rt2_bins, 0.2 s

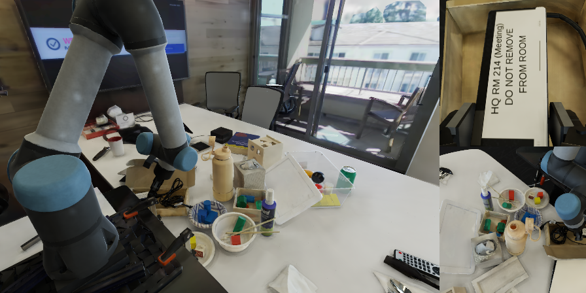R 282 236 75, -42 30 -86, 70 71 -10, 45. Camera -10 -479 645, 62 64 -44, 71 -70 -2

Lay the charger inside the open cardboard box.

0 128 129 126 129 129 128 160
